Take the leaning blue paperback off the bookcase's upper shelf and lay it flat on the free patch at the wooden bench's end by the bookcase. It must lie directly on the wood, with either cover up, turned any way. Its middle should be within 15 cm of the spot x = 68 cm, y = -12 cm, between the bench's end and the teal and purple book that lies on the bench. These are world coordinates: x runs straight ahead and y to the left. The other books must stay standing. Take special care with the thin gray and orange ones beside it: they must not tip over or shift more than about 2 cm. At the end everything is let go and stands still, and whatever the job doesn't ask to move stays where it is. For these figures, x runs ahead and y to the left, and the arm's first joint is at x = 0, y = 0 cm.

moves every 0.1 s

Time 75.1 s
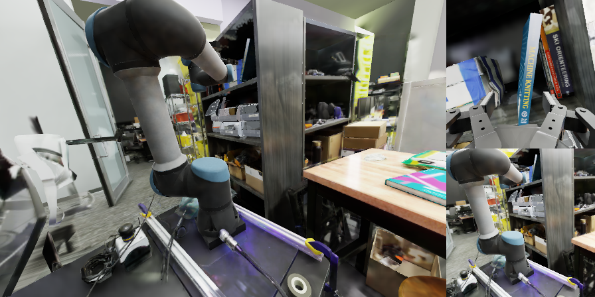C514 R525437486577500563560533427064

R543498506510492507495
R536500513505496504495
R530500516502498502500
R524501520
R523501520
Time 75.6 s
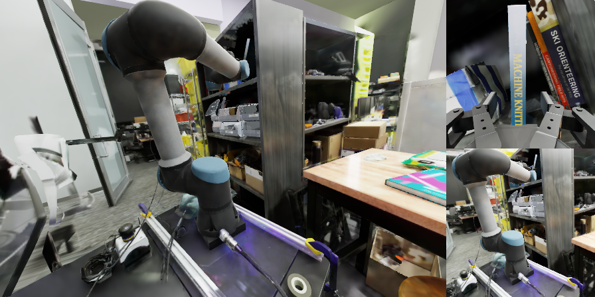C514 R540436492573500568562541433059

R520501518
R518500516
R511500509
R505500504
hold
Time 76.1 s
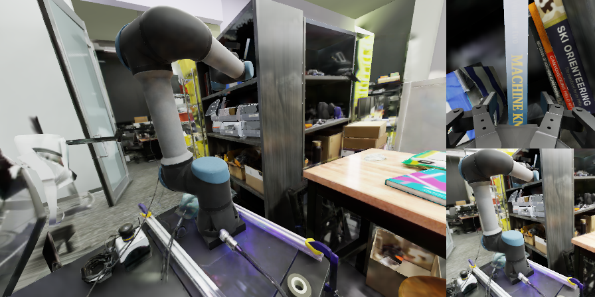C514 R545436497573500568562541433059

hold
R500499501500500500460
R499499501500500500460
R499499501500500500460
R499500501500500500460
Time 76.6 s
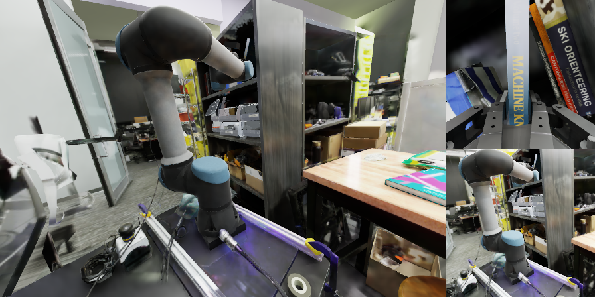C514 R545436498574500568562541433023

R500499501500500500475
R500499500500500500481
R500499500500500500481
R499499500500500500481
R498496500
R497494500
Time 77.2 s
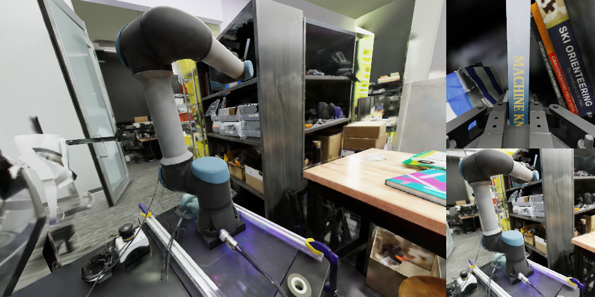C514 R545436498574500568562541433020

R496491500
R495490500
R496492500
R498495499
R499497499
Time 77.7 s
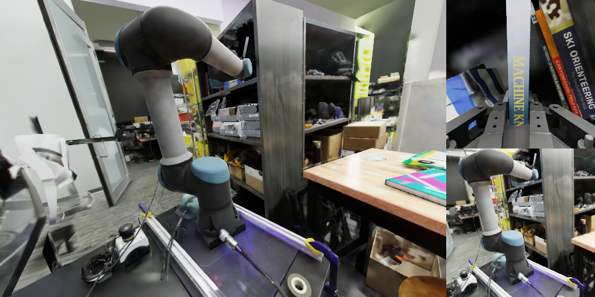C514 R543434498574501568562541433020

R499498499
R499498499
R499498499
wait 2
R489498494501501500490
R478497490
R463496481500503500490
R456496476500505500490
R448497467500509500490
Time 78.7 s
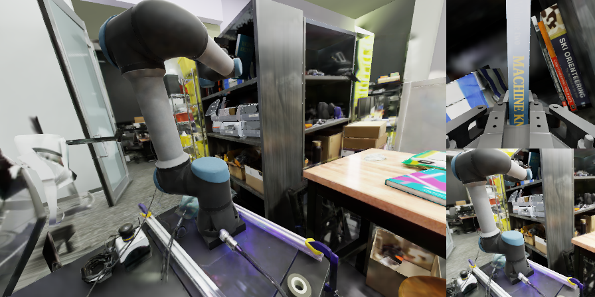C514 R530431491577500564558541430020

R446498463500511500490
R449503455500513502490
R454508450500515504490
R478523446502516511490
R499534446504516516490
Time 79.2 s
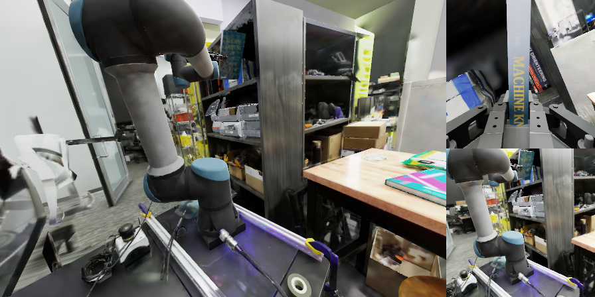C514 R512435469589506545537546420020

R520544447507515520490
R526545449507514520490
R531547450507514520490
R531548451507514521490
R533549452507514520490
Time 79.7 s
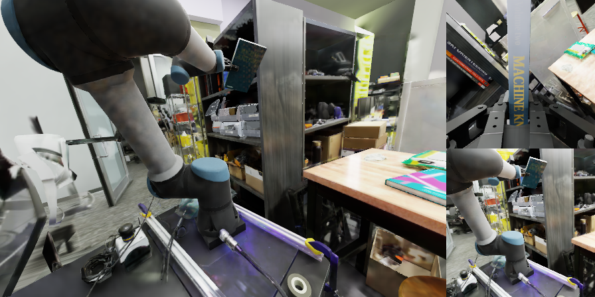C514 R524455446591532527501562422020

R534550452507513520490
R538551455508512517490
R539552457509512516490
R543553462509511514490
R544553465509510513490
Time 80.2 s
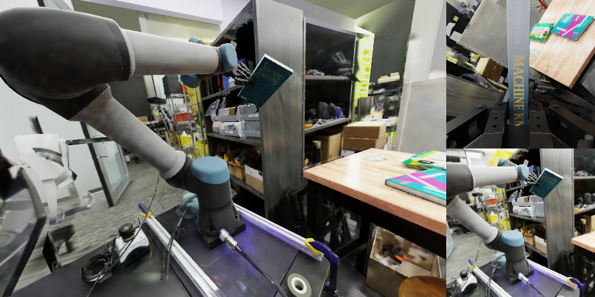C514 R541478426584552516470569434020

R547553470509508510490
R549552472509508507490
R552552476509506504490
R553552479510506503490
R555552484510504501490
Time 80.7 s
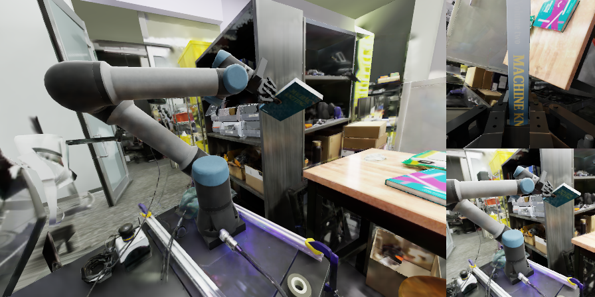C514 R562499415581557516458574447020

R556551487510504500490
R557552490510503498490
R556552490511504497490
R556553491511503497490
R556552490510503498490
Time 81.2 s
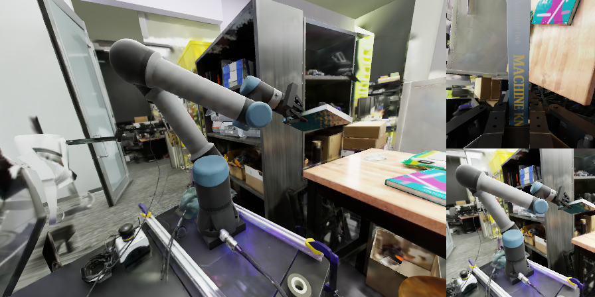C514 R591523410584550521459584465020

R557552490510503498490
R556552490510504498490
R556552490511503497490
R556551490511503497490
R552547491510503497490
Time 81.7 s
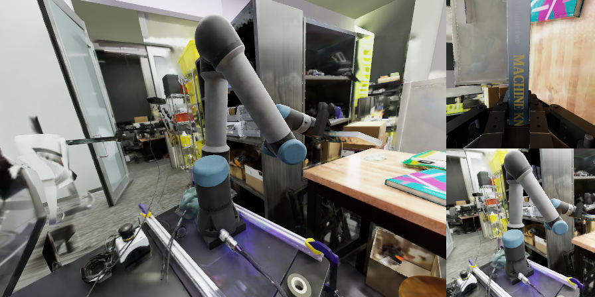C514 R617545406588541525463591481020

R547543492509503498490
R535532493506502499490
R526524494505501499490
R513512497
R505507498
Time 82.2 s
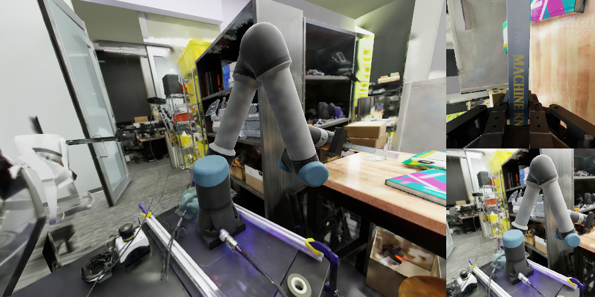C514 R630557404589537526464593490020

R500502499
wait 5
R505507503
R510513506
R518522511
R522526513
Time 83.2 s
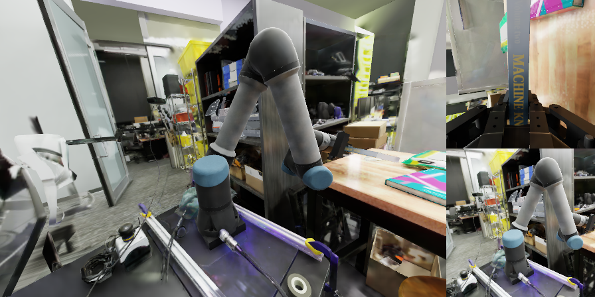C514 R633561406589537526464593490020

R523529514
R521529513
R515525509
R510521506
R505515503
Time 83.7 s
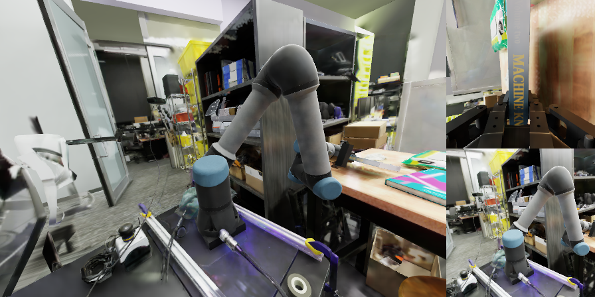C514 R642574410589537526464593490020

R503513502
R501507502
R500503501
hold
hold
hold
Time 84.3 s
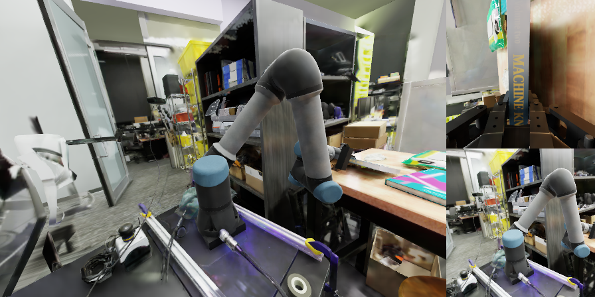C514 R642577411589537526464593490020

R500500501500500500526
R500500501500500500526
R500502500498500505539
R500503500497500510530
R499504500495500516517
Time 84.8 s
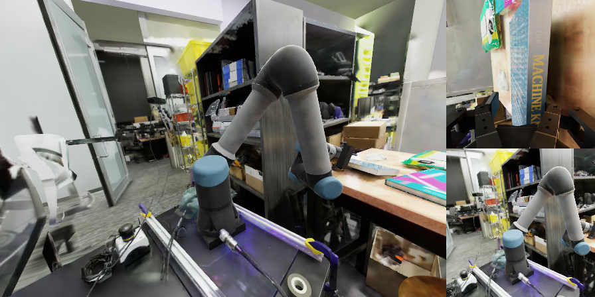C514 R642578410586545525456589488056

R498505500495500519500
R497505500494500522500
R496504500493500522500
R493502499494500519500
R490502498495500516500
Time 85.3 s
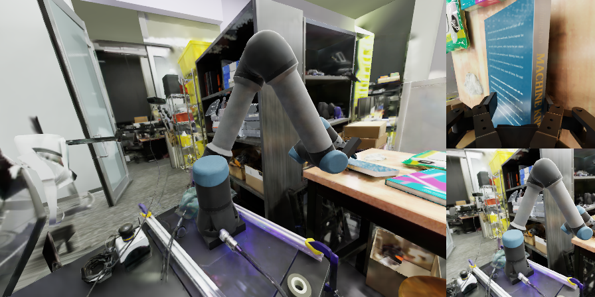C514 R640581410566573519430569480058

R486500497497500511518
R484499496497500508518
R480494495499500503526
R478491494499500501513
R478479494500500500509
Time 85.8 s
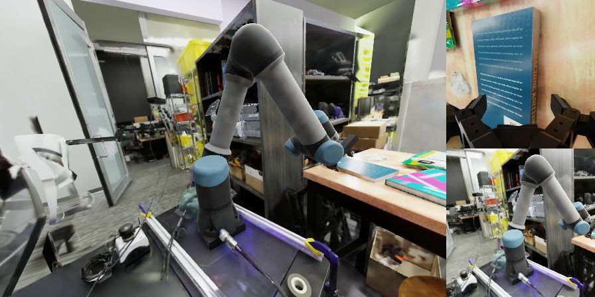C514 R633580408560579517424562479085

R479469493
R482458494
R484455495
R489462496
R492470497
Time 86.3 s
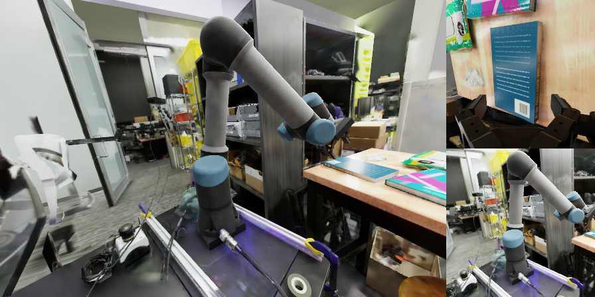C514 R625563406559579517424562479085

R496485498
R498493499
hold
hold
hold
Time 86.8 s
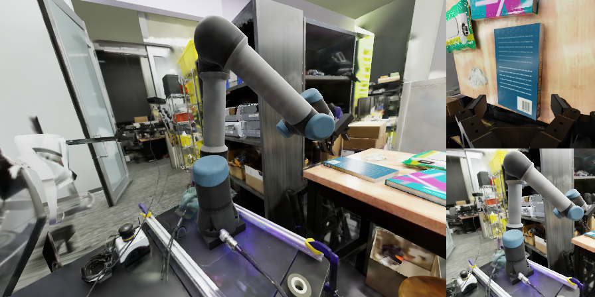C514 R624559406559579517424562479085

hold
hold
hold
hold
hold
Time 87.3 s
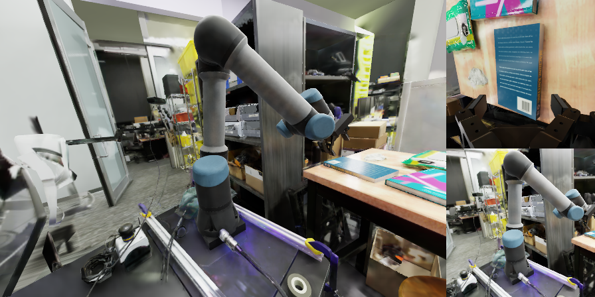C514 R624559406559579517424562479085

hold
hold
hold
hold
hold
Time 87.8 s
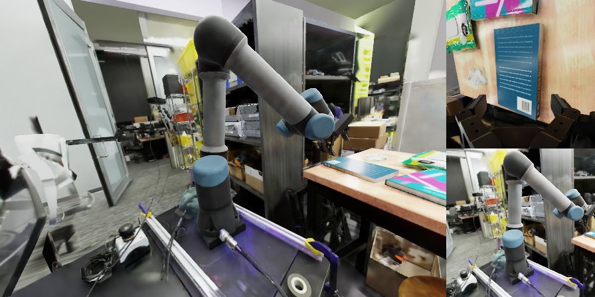C514 R624559406559579517424562479085

done
